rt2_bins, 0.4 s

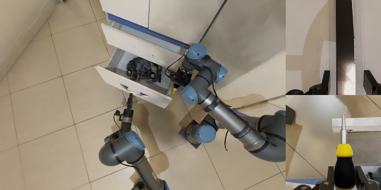R 350 -377 403, -7 18 -98, 94 33 0, 27. L 560 -159 177, 60 -80 -1, 0 -1 100, 41. Camera 293 -14 1269, 18 -19 -97, -71 -70 0

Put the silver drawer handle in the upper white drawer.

0 128 128 128 128 128 128 255 130 126 128 128 128 128 137
